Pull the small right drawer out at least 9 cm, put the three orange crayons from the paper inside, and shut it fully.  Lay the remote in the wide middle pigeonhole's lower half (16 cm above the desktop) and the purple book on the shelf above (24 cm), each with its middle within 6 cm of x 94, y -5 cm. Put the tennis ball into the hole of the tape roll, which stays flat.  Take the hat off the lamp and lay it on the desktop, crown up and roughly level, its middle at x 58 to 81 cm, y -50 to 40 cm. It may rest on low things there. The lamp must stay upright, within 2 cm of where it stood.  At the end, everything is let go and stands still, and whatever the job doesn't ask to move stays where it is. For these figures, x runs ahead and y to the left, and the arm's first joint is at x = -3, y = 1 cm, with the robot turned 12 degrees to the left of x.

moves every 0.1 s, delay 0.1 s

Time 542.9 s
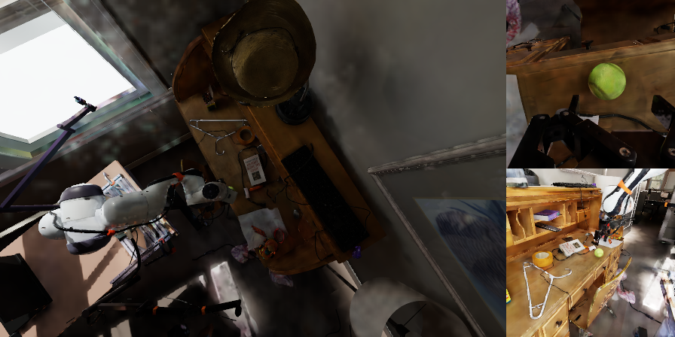C580 R463803269508600503465500594083e370667240

R501516500
R503528500
R504533500
R508535501
R510531500
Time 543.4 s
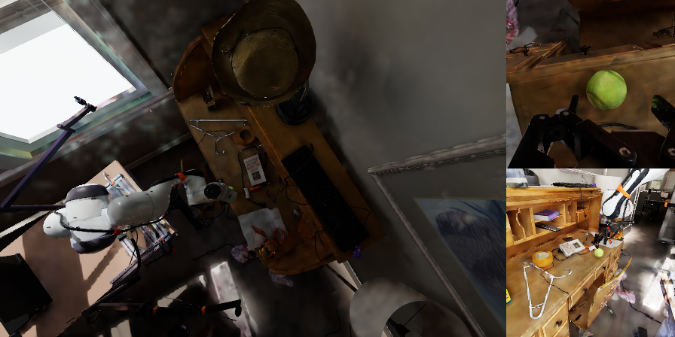C580 R462812269505600503466498594083e374671241

R511527499500500496500
R510519498499500496500
R510515497499500496500
R509512497498499496500
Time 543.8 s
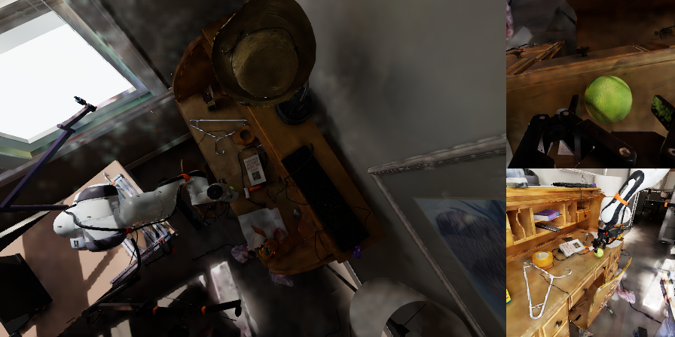C580 R463818270505600505466497594083e378674241

R509511496498499496500
R508511496498499496500
R508512496498500496500
R508512496498500496500
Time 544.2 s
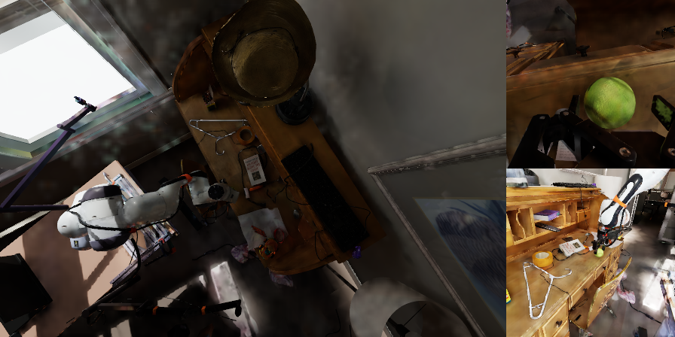C580 R463820270505600505465497594083e380676241

R508511496498500496500
R507507496498500496500
R507504496498500496500
R507502496498500496500
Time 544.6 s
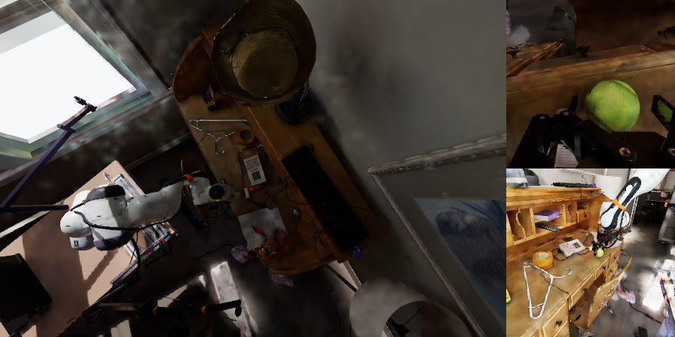C580 R464823270505600505465497594083e381678241

R506501496498500496500
R506501496498500496500
R504501497498501497500
R501501498499501498460
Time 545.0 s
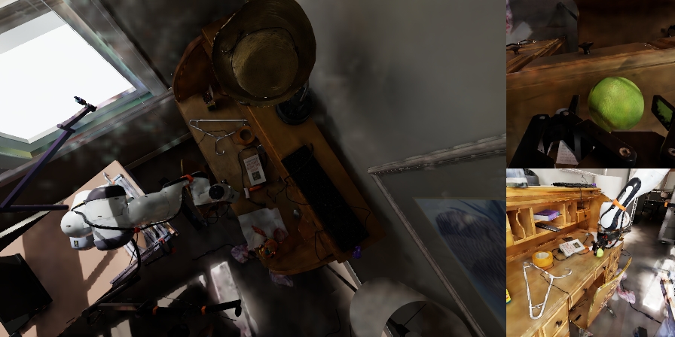C580 R466823269508600504465499594082e381678241

R499501500499501499460
R498500501499501500460
R498500501499501500460
R498499500500500500460
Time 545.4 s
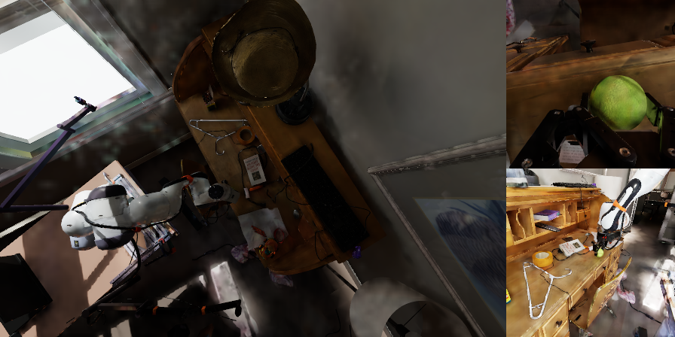C580 R466823269508600503465500594062e382678241

R498499500500500500460
R498499500500500501460
R498499500
R498499500
R498499500
R498499500
R498499500
R498499500
R498499500
R498499500
R498499500
R498499500
R498499500
hold
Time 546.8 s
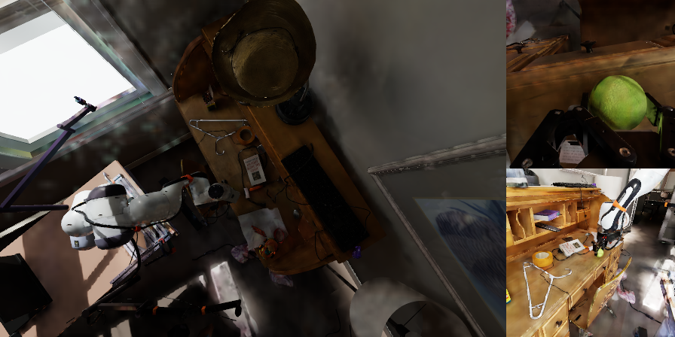C580 R465823269508600503465500594062e381678242

hold
hold
hold
hold
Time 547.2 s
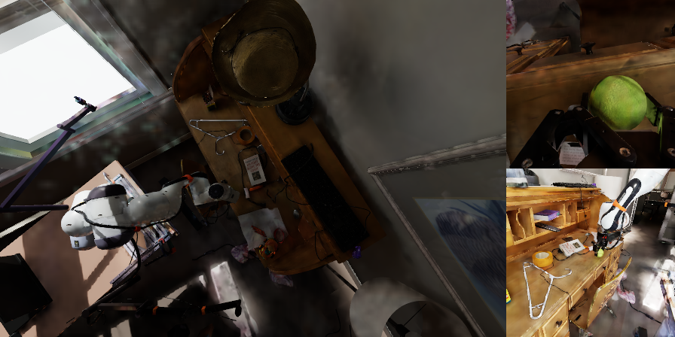C580 R465823269507600502465500594062e380677242

R500473508
R500447516
R505435536502499497490
R509433552503498495490
R513455568504497492490
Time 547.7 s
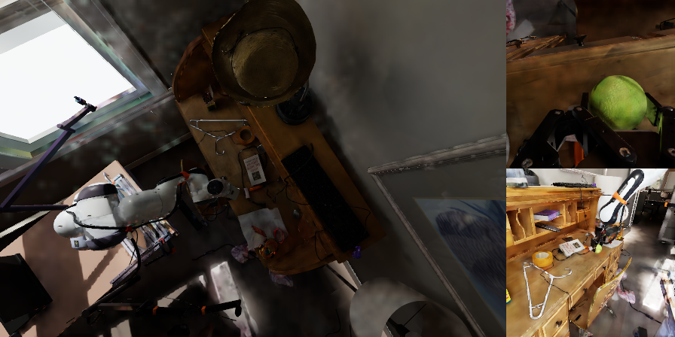C580 R467806280510599504463500593062e375672244

R517478578504497491490
R522495585504496490490
R529504588505496489490
R536508589505495488490
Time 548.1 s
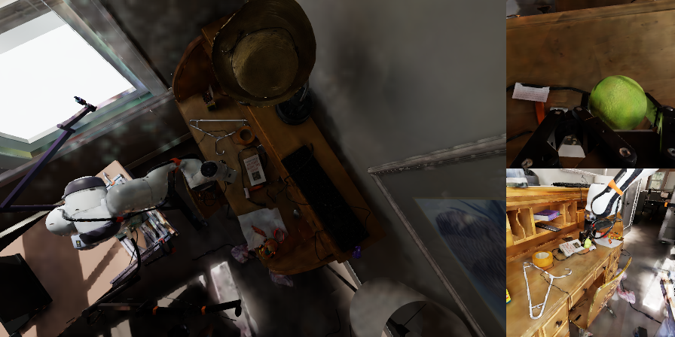C580 R467800302517598508460499591062e373671249

R540510589506495487490
R542510589506495487490
R543510590506495486490
R543510590506495486490
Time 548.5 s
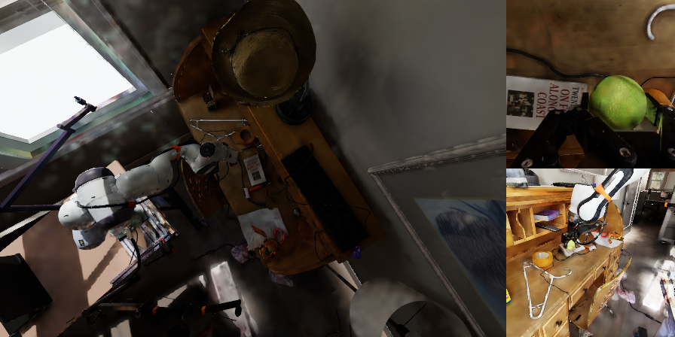C580 R473800328525596515454498589062e377679258

R543510592506495486490
R539510578505496488490
R536510564504497489490
R531509539503499491490
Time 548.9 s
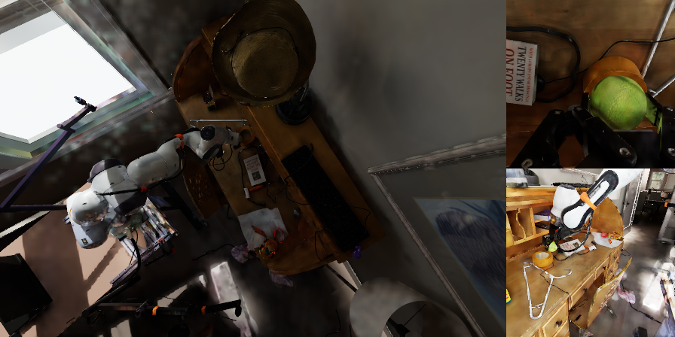C580 R478801352532592520450498587062e381689267

R526508521502499493490
R521506510501500494490
R518505505501500495490e502514509
R514504505500500496490
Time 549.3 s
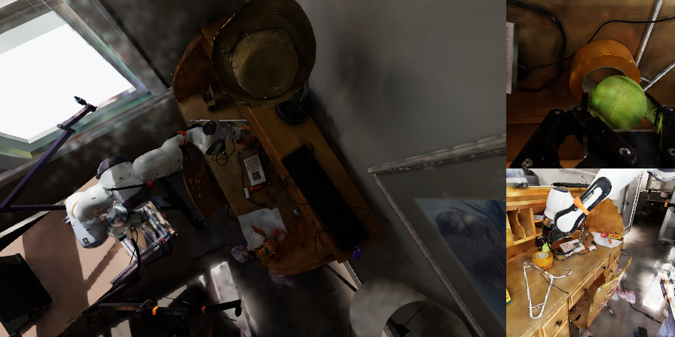C580 R482802355535591521450499587062e382694271

R512504506501499496490
R508505507501499497490
R505504506
R503503503
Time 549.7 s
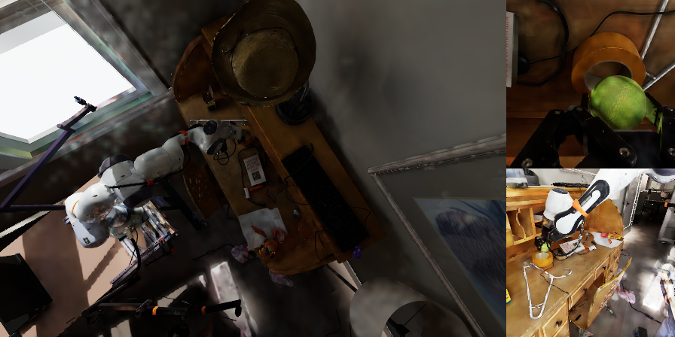C580 R484803357538590521449501586062e382696273

R502500501
hold
R500498498
R499499498
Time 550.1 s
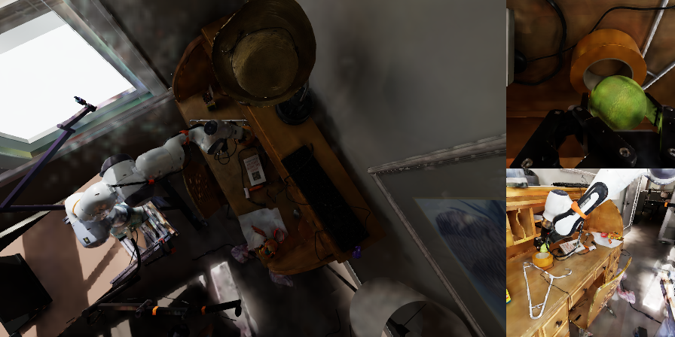C580 R485803357538590522450500587062e382697273

R498500498
R498500499
R498500499
R498500499
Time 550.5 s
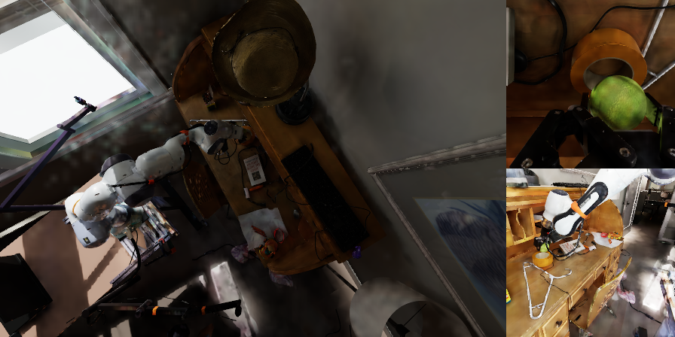C580 R485803357538590522450500586062e382697273

R498500499
R498500499
R504509502500500502490
R509517504499500502490
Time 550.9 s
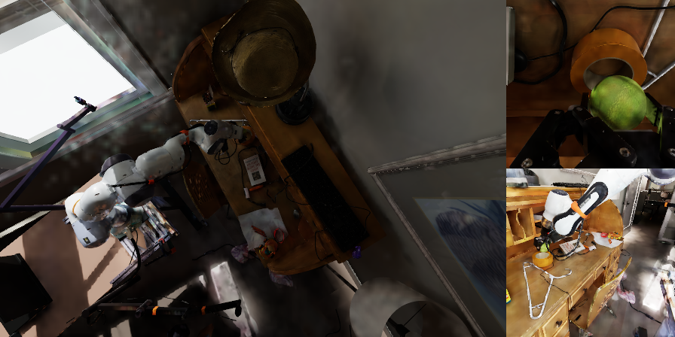C580 R485803357538590522449500586062e383698274

R513522506499500503490
R516524508498501503490
R516521509499501503490
R512515509
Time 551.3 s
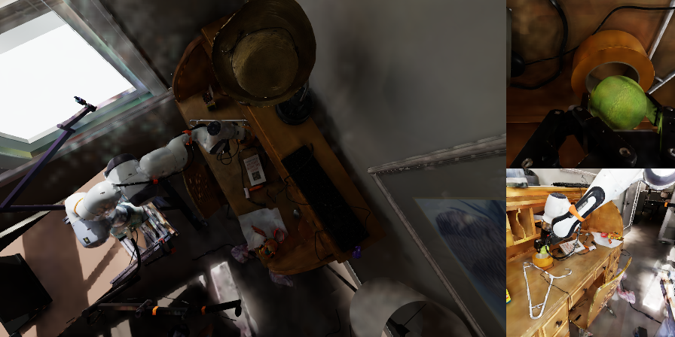C580 R488809358537591521449501586062e384702274

R509512508
R505511506
R504511505
R502512505
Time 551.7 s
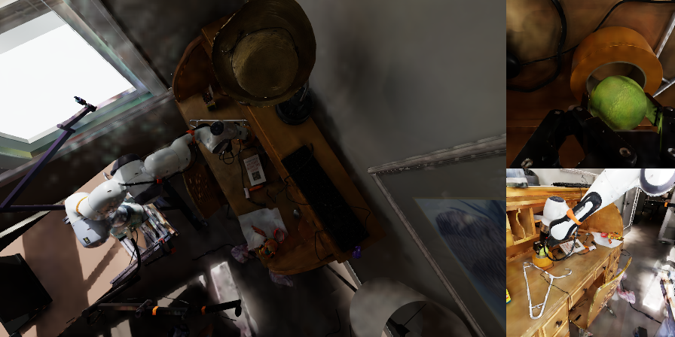C580 R490812359536591521450500586062e386707275

R502512504
R502512504
R502509504
R503506504
